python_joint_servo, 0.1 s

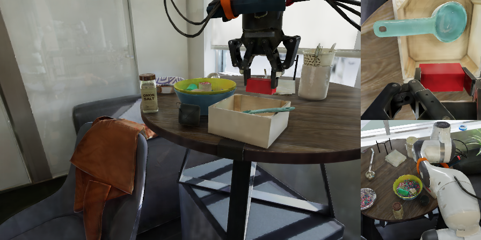R joints -46 28 9 -72 -2 106 -32, 567 -458 102, 10 -4 -99, 9 100 -3, 57. Camera 76 -607 215, 74 57 -37, 59 -80 -5
arm.servo_j([-0.801, 0.486, 0.152, -1.253, -0.030, 1.847, -0.555])
arm.gripper.move(0.057)

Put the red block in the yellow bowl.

arm.servo_j([-0.791, 0.466, 0.154, -1.276, -0.034, 1.848, -0.539])
arm.gripper.move(0.017)
